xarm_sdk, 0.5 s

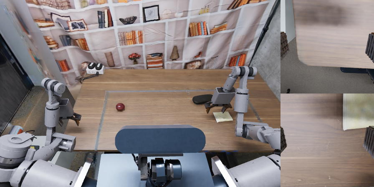R 456 -429 94, 1 -2 -100, -1 -100 2, 81. L 376 433 96, -2 -1 -100, 3 -100 0, 81. Camera -147 36 917, 68 -1 -73, -1 -100 0
right.set_servo_cartesian([455.7, -428.8, 93.6, 178.6, -0.8, -0.4])
right.set_gripper_position(850)
left.set_servo_cartesian([375.9, 433.2, 96.2, 179.7, 1.0, 1.8])
left.set_gripper_position(850)

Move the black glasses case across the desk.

right.set_servo_cartesian([494.3, -429.6, 89.0, 179.5, -2.0, 22.4])
left.set_servo_cartesian([376.3, 433.7, 96.6, 179.7, 1.0, 1.8])
